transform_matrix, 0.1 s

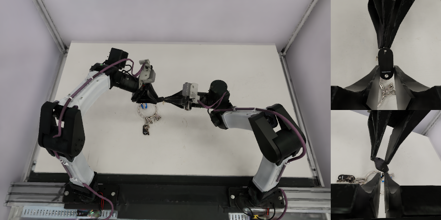R 321 27 180, 8 100 -1, 93 -7 36, 2. L 325 73 181, -8 -90 -43, -100 8 2, 21. Camera -171 21 956, 50 1 -87, 2 -100 0
right matrix: -0.362 0.929 0.075 0.321 0.040 -0.065 0.997 0.027 0.931 0.364 -0.013 0.180; gripper: 0.002
left matrix: -0.012 -0.996 -0.083 0.325 -0.428 0.080 -0.900 0.073 0.904 0.025 -0.428 0.181; gripper: 0.021

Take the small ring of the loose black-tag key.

right gripper: 0.000
left gripper: 0.018
